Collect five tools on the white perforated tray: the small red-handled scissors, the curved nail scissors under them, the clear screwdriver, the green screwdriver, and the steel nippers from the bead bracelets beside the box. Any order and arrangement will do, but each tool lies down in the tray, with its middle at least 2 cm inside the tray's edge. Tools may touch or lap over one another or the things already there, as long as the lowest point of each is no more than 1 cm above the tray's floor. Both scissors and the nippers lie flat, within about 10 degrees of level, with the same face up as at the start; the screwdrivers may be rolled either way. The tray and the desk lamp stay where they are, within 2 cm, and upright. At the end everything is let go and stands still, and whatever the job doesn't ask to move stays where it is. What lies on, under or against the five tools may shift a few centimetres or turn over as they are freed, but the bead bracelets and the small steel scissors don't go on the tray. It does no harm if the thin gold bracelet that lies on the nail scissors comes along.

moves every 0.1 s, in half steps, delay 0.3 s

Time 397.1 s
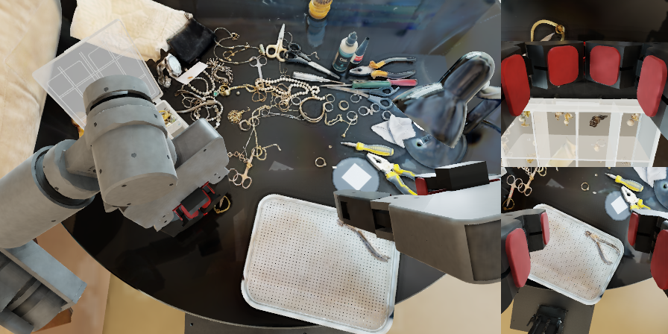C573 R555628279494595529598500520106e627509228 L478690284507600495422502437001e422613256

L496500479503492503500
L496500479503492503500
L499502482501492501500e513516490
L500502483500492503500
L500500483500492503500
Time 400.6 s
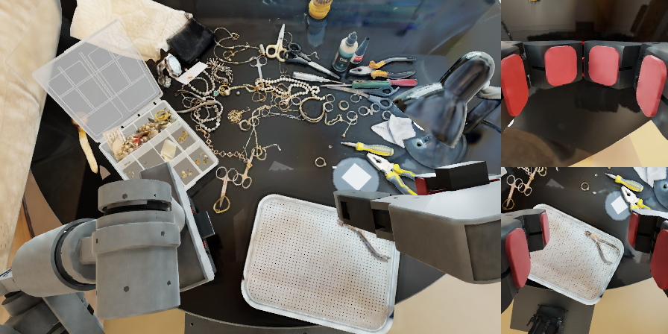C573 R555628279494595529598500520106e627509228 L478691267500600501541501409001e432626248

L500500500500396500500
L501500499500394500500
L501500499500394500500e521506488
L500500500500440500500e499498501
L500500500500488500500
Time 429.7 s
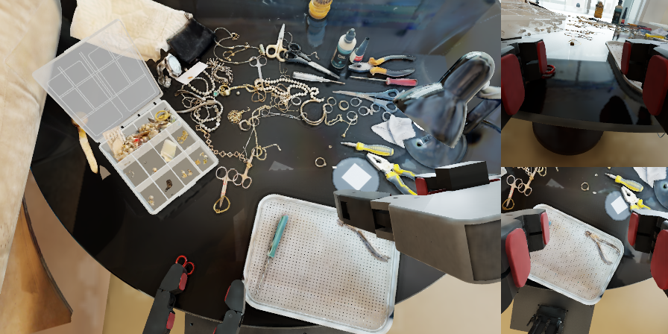C573 R555628279494595529598500520106e627509228 L485680247526518595597490476106e398628130

L488502476499492499500
L489502477499494499500
L489502477499492499500
L486502474501488499500e526504495
L488502481501490499500e521508499
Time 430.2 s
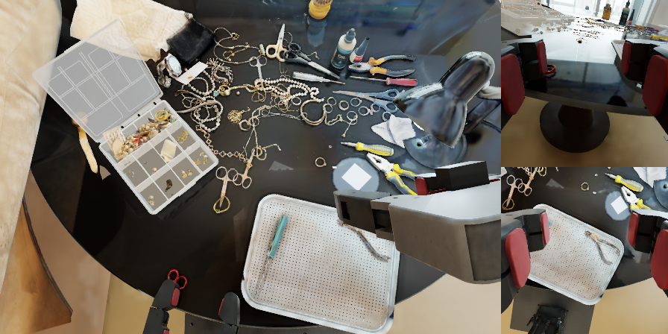C573 R555628279494595529598500520106e627509228 L482680241520518596598490482106e402627127

L490502490499490499500
L492502491499488499500
L497492494501492499500
L500482500
L486464497
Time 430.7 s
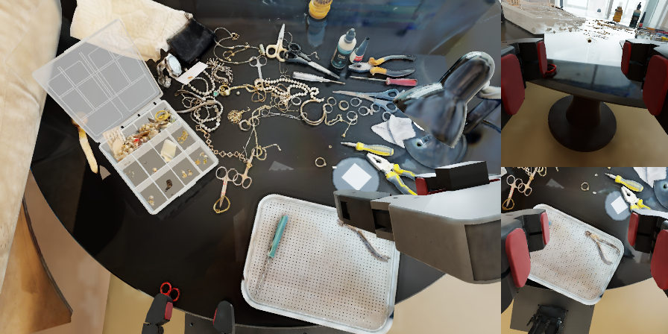C573 R555628279494595529598500520106e627509228 L479680236511517598599491491106e407627125

L472454494
L466452494
L465454492
L479474495
L496496498
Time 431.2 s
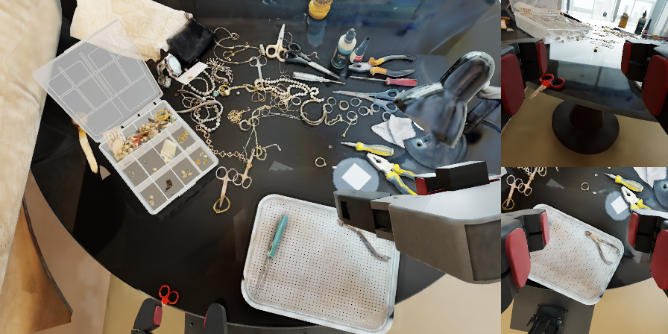C573 R555628279494595529598500520106e627509228 L476674235508517598599490493106e406624123

hold
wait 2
L494506494500508503500
L489512491503516503500
L486518488504522504500
L485518487506524506500
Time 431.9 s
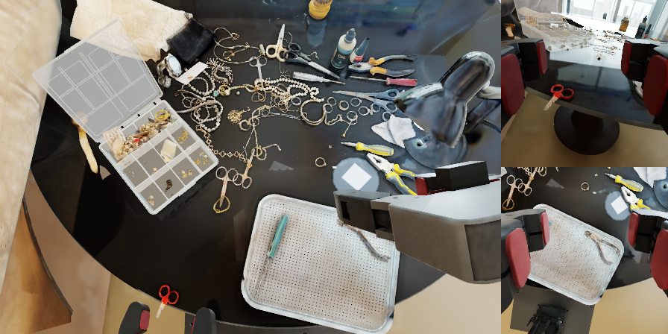C573 R555628279494595529598500520106e627509228 L471668234509517598599490493106e401619122

L486516488504522504500
L487518490504518504500
L487522490506516506500
L486522491506516506500
L487520493504514504500
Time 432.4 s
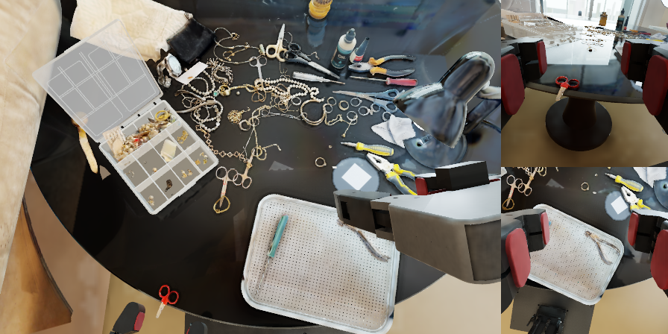C573 R555628279494595529598500520106e627509228 L468673230527515595596495473106e382618132

L490514496503510503500e475510535
L493514498e491516525
L494516500504502502500
L494516500
L496516498501500501500
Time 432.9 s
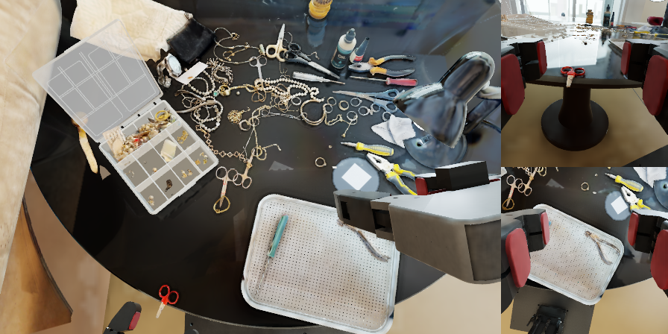C573 R555628279494595529598500520106e627509228 L465678229537512592593499462106e374619140

L496512501504500502500
L496512501
L496510501
L497508500
L497508500501500501500e501512513
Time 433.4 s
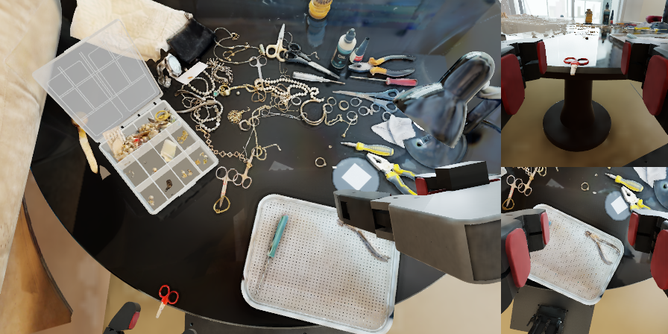C573 R555628279494595529598500520106e627509228 L463682228538510592592502461106e375623142

L497508500e500514514
L499508499
L497506500501500501500
L497506500
L497506500
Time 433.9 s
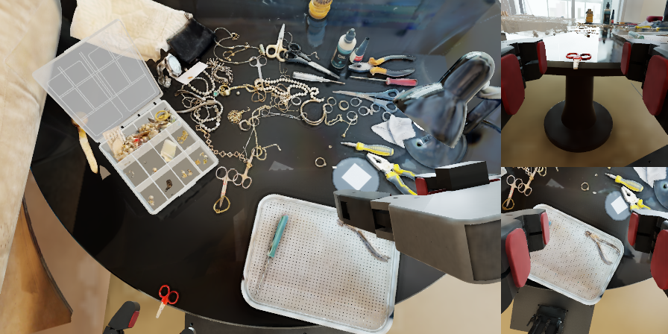C573 R555628279494595529598500520106e627509228 L462685229538510592592503461106e376625144

L499504501503500500500
L500504500
L500504500
L497504500
hold
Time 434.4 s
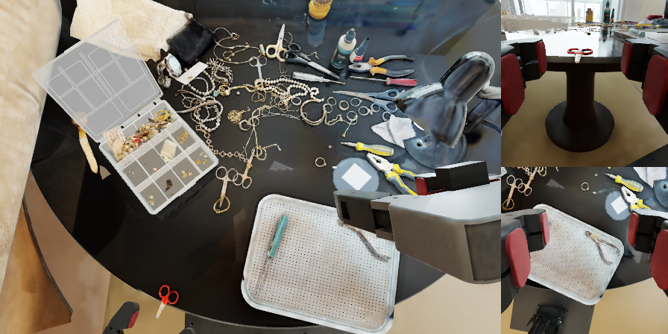C573 R555628279494595529598500520106e627509228 L462687228538509592592504461106e377626144

L500504500
L500504500501502501500
L497504500e497506511
L497504500
L499504501
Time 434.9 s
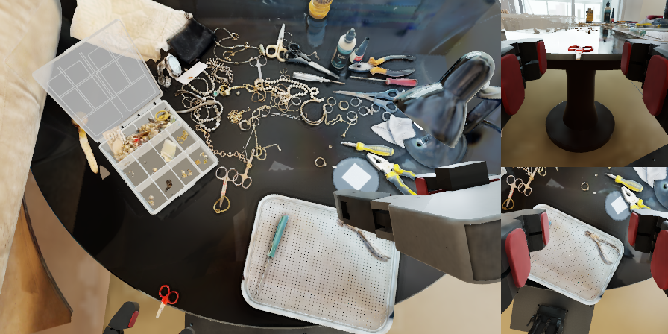C573 R555628279494595529598500520106e627509228 L462688228538508592592504461106e378627144

hold
L500502500518502541500
L500502500535506583500
L500500500542508596500
L499500499541508594500e501500499
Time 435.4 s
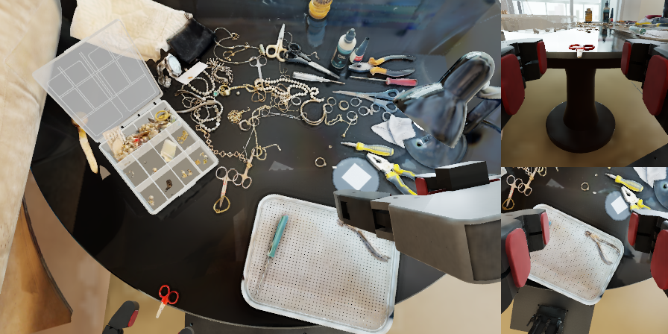C573 R555628279494595529598500520106e627509228 L461688228539508592592505460106e378628146

L501500499541508594500e498504504
L503500497541508594500
L500500500541506594500
L500500500541508594500
L503500497522506551500e496504510
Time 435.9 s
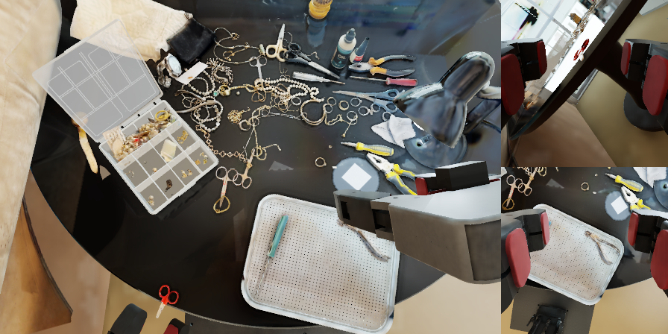C573 R555628279494595529598500520106e627509228 L461688229539507592541588476106e379627143

L501500499505500511500e493512518
hold
hold
hold
hold
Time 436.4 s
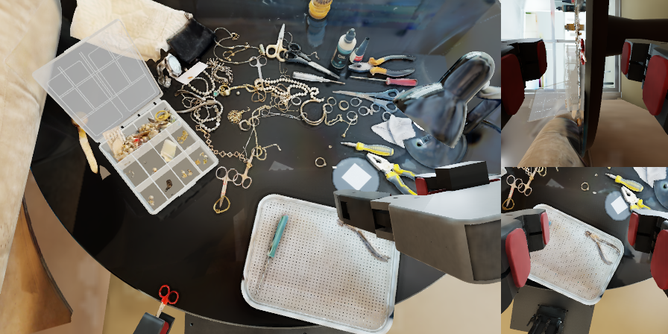C573 R555628279494595529598500520106e627509228 L461688228539507592493600496106e379626142

L503500511500500500492
L508500523500502500492
L508500517e490512527
L507502516500500500482e492514527
L510502519500500500478
L505502511500500500460
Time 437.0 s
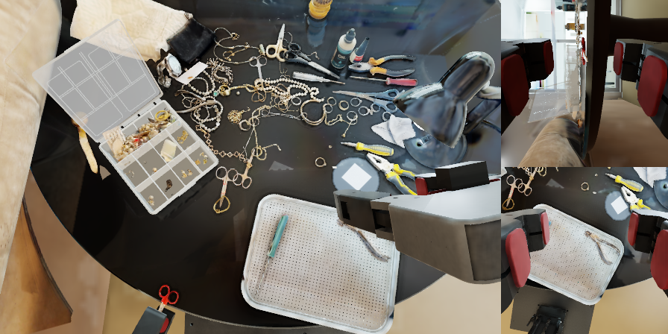C573 R555628279494595529598500520106e627509228 L462688231539507592493600496093e379627143

L500500503500500500460
L500498500500500500485
L500500500500500500473
hold
hold
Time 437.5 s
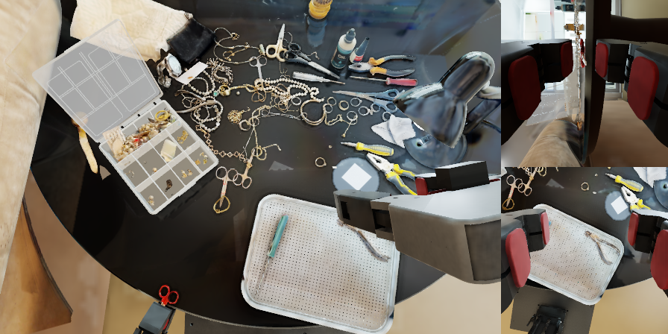C573 R555628279494595529598500520106e627509228 L463689234539507592492600496037e378629146

hold
hold
L500492500
L500484500
L500466500
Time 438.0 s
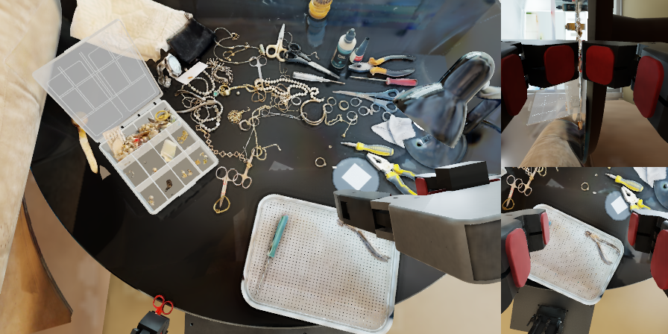C573 R555628279494595529598500520106e627509228 L463688234539506592493600496002e378628146

L500454500
L499446499
L499440499
L500466497481496460499
L501492499465494420499
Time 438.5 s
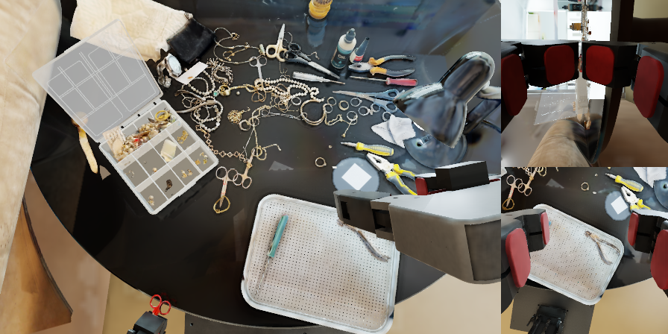C573 R555628279494595529598500520106e627509228 L463680235539506592493600497002e374625147

L500502500459494406499
L499500501458492404499e499500501
L499498501458492404499e500494492
L500500500458492404499
L524462505476496446499
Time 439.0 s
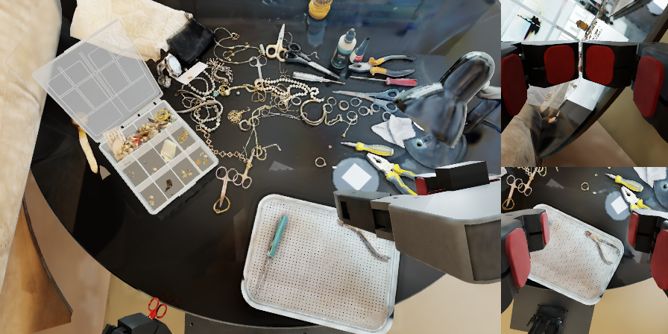C573 R555628279494595529598500520106e627509228 L463674234539507592547584473002e370623150

L548424509495500486499
L531450506e503476469
L507488502e506482472
hold
hold
